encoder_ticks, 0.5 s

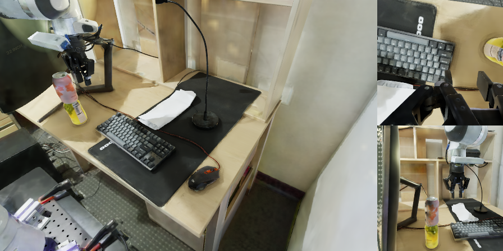R joints 11 0 17 -126 2 122 19, 446 245 243, -9 -1 -100, -11 99 0, 39. Camera 105 -478 624, 61 44 -65, 58 -81 -1
2168,2047,2246,611,2073,3439,2261,39

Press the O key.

2129,2043,2203,535,2068,3512,2204,30
